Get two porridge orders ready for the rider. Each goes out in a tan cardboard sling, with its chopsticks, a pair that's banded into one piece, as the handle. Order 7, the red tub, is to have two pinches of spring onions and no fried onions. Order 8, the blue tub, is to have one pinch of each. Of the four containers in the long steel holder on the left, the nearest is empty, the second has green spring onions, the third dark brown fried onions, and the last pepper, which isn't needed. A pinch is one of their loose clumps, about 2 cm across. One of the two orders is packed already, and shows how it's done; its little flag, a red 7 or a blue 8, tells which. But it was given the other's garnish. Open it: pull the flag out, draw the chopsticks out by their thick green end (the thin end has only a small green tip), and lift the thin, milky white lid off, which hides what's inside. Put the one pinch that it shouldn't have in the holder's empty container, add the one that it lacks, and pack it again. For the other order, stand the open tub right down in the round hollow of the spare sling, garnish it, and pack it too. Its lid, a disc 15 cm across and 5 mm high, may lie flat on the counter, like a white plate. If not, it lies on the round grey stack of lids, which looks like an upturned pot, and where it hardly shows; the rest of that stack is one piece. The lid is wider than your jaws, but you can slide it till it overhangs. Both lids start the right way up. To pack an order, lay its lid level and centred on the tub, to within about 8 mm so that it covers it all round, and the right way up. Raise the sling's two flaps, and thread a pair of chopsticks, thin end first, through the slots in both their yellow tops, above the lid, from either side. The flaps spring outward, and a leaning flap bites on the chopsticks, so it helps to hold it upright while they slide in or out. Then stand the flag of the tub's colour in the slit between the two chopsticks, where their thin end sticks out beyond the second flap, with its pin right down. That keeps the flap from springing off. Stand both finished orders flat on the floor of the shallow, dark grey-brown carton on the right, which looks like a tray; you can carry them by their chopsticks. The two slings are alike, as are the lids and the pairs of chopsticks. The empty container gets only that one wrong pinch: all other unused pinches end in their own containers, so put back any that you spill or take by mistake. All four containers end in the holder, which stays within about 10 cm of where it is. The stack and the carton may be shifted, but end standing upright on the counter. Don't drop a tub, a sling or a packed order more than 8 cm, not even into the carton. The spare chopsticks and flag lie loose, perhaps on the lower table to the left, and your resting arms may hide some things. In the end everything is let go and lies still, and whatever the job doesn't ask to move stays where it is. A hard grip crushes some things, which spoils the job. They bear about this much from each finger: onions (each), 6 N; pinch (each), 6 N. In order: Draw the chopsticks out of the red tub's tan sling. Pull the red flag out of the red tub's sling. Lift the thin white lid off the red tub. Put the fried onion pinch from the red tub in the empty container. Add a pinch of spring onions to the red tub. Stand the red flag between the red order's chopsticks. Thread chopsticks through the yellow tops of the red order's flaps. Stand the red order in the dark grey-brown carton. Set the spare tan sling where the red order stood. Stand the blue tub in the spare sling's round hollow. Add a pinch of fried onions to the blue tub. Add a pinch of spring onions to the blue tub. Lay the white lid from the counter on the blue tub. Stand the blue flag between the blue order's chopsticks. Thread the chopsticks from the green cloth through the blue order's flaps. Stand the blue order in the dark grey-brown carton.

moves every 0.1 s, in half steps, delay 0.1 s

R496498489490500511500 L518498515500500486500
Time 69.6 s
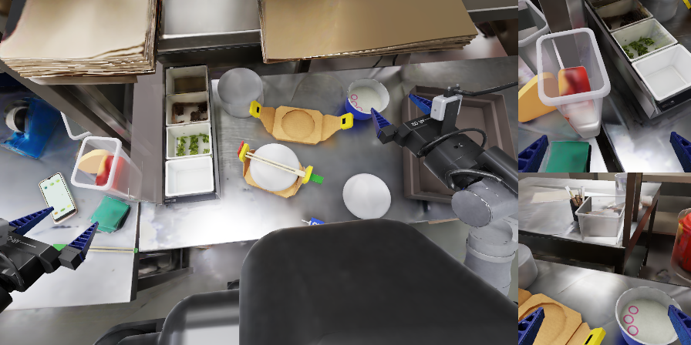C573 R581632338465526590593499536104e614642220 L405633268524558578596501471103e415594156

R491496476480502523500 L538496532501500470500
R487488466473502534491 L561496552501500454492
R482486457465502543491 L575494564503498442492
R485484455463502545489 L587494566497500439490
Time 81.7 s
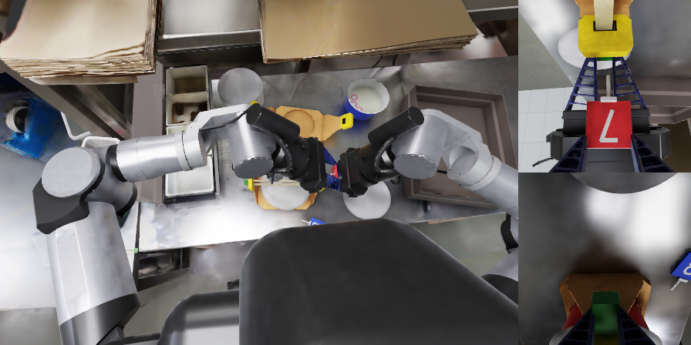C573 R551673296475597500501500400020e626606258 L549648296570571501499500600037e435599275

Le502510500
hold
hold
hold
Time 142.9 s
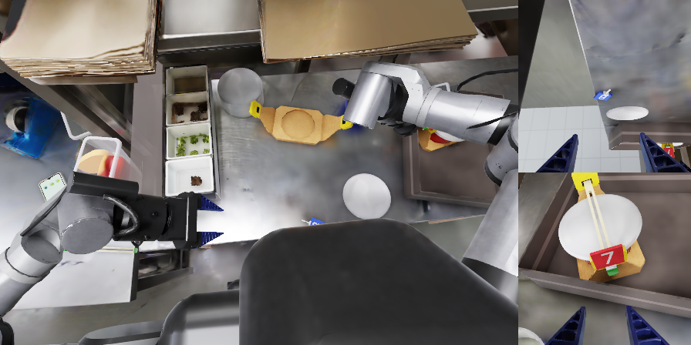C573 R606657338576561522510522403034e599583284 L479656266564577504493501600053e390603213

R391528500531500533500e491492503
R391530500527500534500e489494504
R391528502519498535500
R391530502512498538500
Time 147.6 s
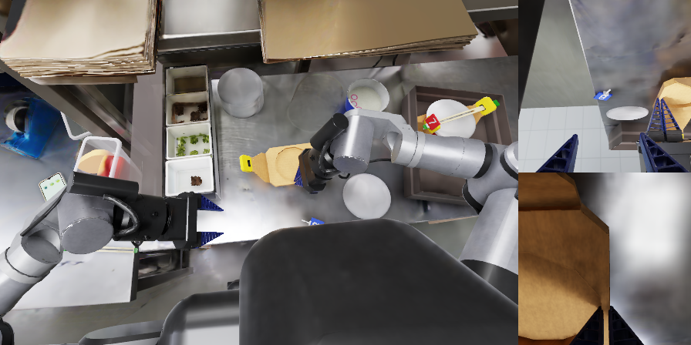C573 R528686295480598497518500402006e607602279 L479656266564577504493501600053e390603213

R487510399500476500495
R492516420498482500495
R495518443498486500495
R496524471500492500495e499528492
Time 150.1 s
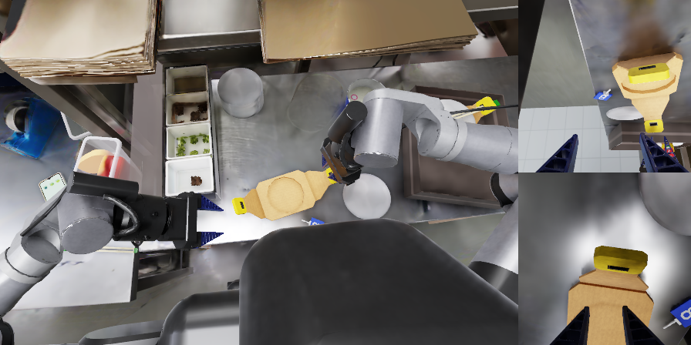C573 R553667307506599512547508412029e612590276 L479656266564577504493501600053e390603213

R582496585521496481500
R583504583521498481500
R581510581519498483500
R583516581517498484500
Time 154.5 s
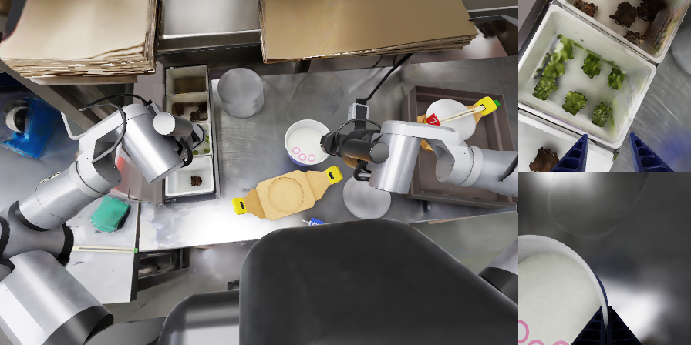C573 R548668320484584552597522495004e621593267 L454662326497588547583476550035e406605253

R435528405500450500497e508528489 L468522594519542537500e522524517
R449534411500454502497e511532483 L473524585514538530500
R455532420499458504497 L476522577510536528500
R468524443500470502497 L483516560507526519500
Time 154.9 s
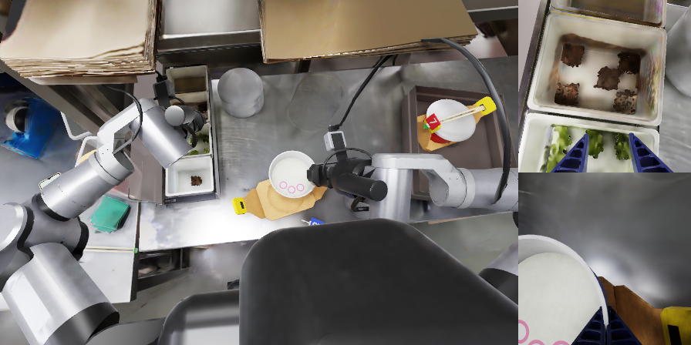C573 R537674303467584544594522528004e622597266 L449667344493581559598494520035e410608256

R478518456498480500497 L486512542506516515500
R485506480500488502497 L493506521503508509500
R491500493 L499502506
hold
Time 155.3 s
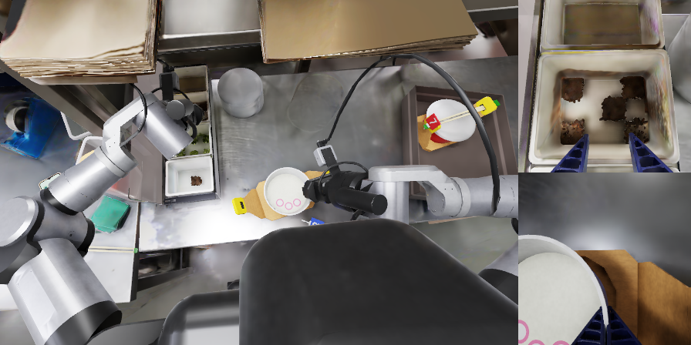C573 R535677298464584540591522535004e622598265 L447668349492579561599500513035e411608258

hold
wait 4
R500504502498500500497 L502520512497500495500
R501510506496500497497 L505542523491498493500
R501512508496500497497 L500554528487496492500
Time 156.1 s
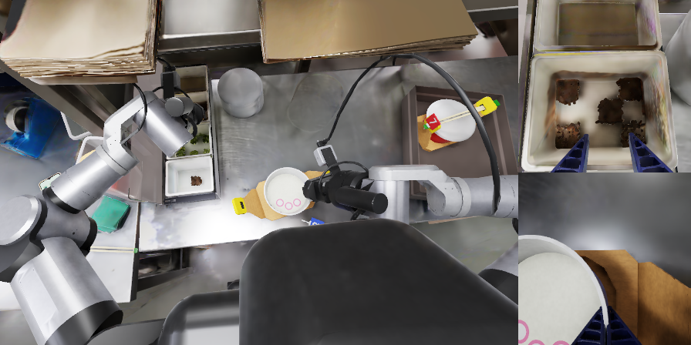C573 R535678298464585539591523535004e622598265 L448672351495581558599498512035e414610260

R501512508496500497497 L501554531487498490500
R499512504 L498548524487498492500
R500512502 L495544518487500494500
R498514500 L498538514489502494500
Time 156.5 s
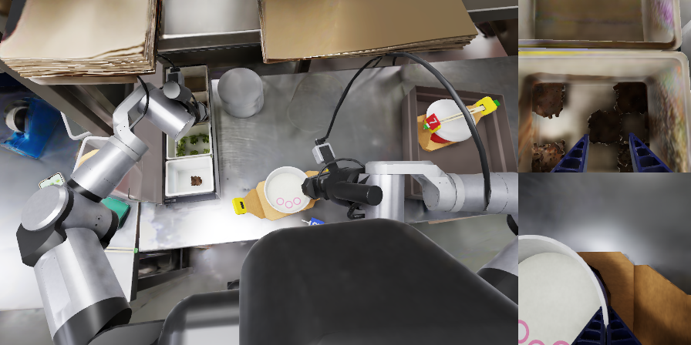C573 R535680300465586538591522535004e621599266 L449683356500586550599493512035e421613264

R500516498 L496536512489500494500
R498510498 L497520508492498497485
R500504498 L495504503498498500485
L498498502500500500491
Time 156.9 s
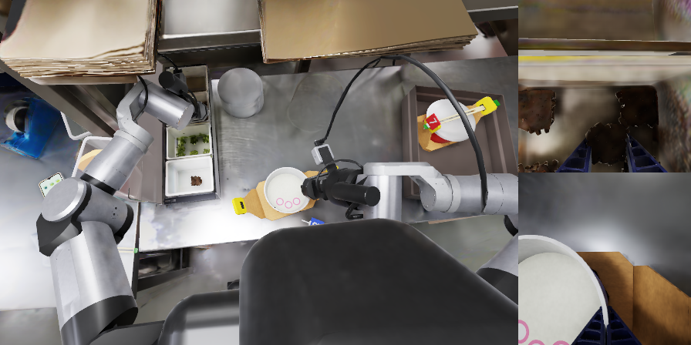C573 R535682300465586538591522535004e621601266 L449687357502589546599491512023e425614267

hold
hold
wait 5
R500500500500500500523 L500480498508498503500
R500500500500500500523 L499460496515496506500
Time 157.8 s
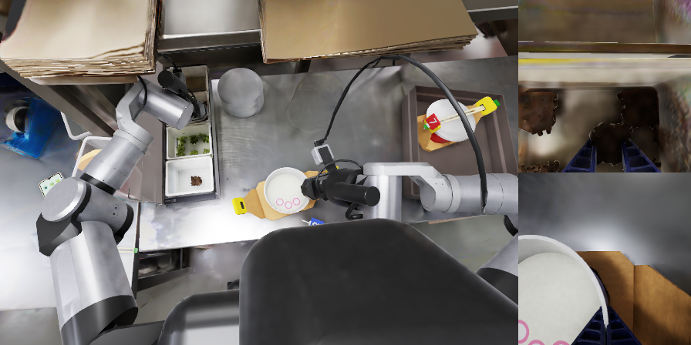C573 R535682300465586537591522535006e621601266 L448686358502588547599491513022e424613266

R500500498500500500517 L500452484517500509500
L500452474515502510500
R509480491 L499448465513504510500
R519460483 L502448462511504510500
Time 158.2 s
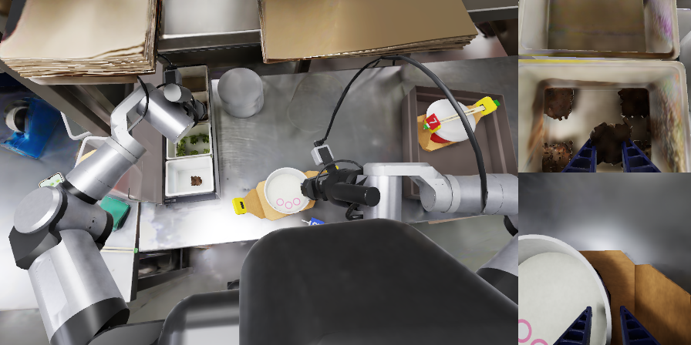C573 R536681298465586537591522535025e622598265 L447674354495582557599497514022e416610261

R530442486496506497500 L530452452506508499500
R542438490492512497500 L559456444504514488500
R567438510485522492510 L580468439499516482500e481510479
R588442521478532487510 L592478437493516479500e494518487
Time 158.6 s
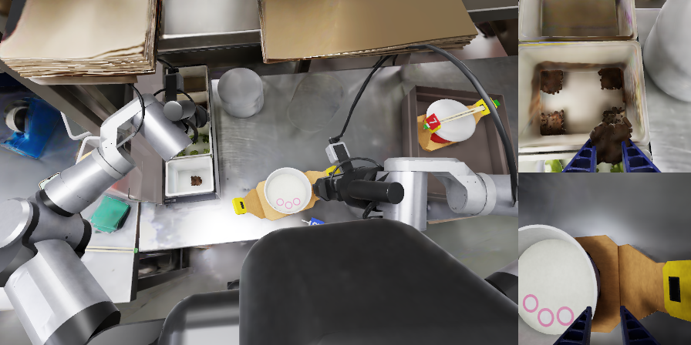C573 R546670295471590532594522525029e626588260 L457665343504580560599491506022e410608257

R600466537475536488515 L597490434487512480500
R604492538475536492510 L593498431483508481500
R608520536475536492513 L594506429478504485500
R604538532475534492509e505520495 L591508431476500486500
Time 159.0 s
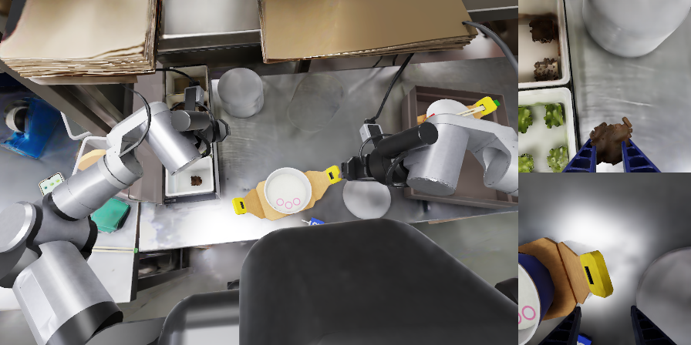C573 R564666301483596521598518500045e628580256 L474665331517585550598479503022e412611257

R601554529475534490509e501536508 L593510431474498488500
R593560530477532490505 L589512431472498488500e550532528
R581558526481528489500 L591512431475498492500e559532527
R571556523484524485500 L589512433477498494500
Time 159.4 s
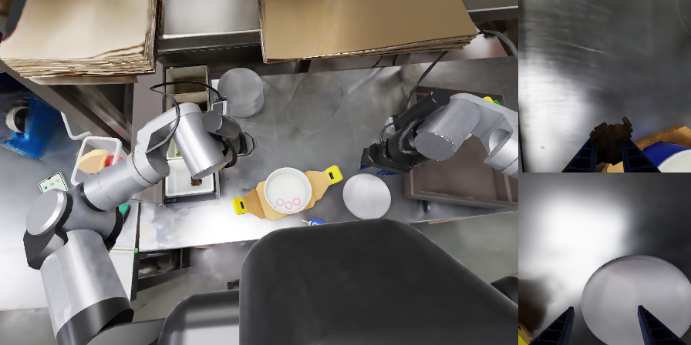C573 R583677307493599508597509476054e628586258 L493667316524591533595471510022e422615264

R550542518488516488500 L591510433484500510500
R534530513493512493500 L588510436490500525500
R517512509498506498500 L590512439497504536500
R506504503 L581516447500504542500e649450545
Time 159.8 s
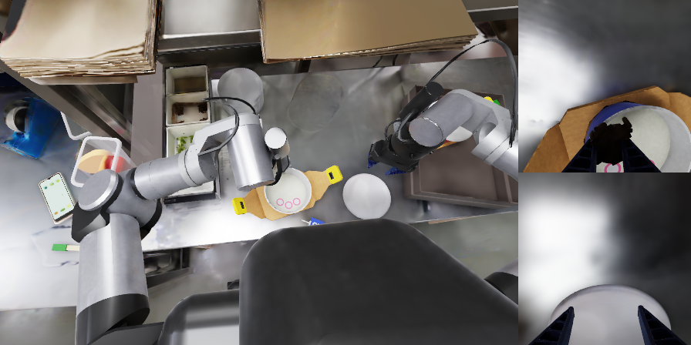C573 R593685310500600501594500465054e625591262 L514669301511597523598486514022e443615272

L551536467502504529500e597458525
L520552491504502517500
L500558498501498508500
L503550496
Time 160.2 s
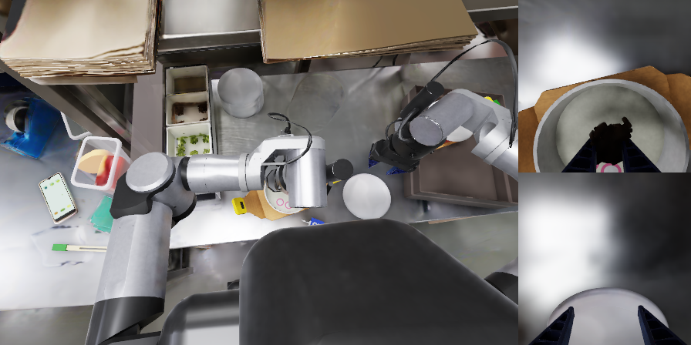C573 R593685310500600501594500465054e625592262 L521677297498597524599499512022e458611277

L496530499e495492503
L498512498e495482505
L495500505
hold
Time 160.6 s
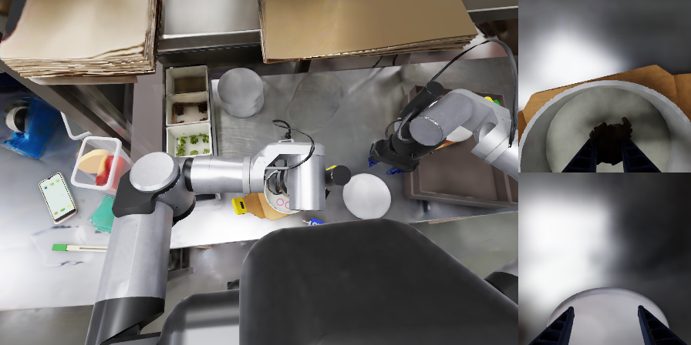C573 R593685310500600501594500465054e625592262 L521681296497597524599500512022e459611277

hold
hold
hold
R499522504500498500500 L500500500500500500513
R501542508 L500500498500500500513
